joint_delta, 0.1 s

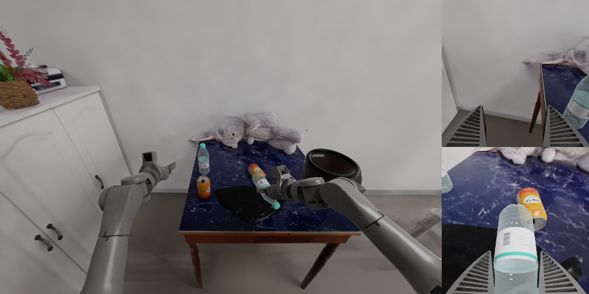R joints -42 -40 -18 -112 57 -56 -23, 618 -193 84, 69 18 -70, 26 -96 2, 68. L joints 49 4 -8 -116 -13 54 7, 685 314 171, 88 9 -46, 14 -99 9, 92. Base. Camera 48 28 696, 84 0 -54, 0 -100 0

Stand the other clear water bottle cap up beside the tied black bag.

R537492464507484487526495 L500500500500500500500501 B500500500
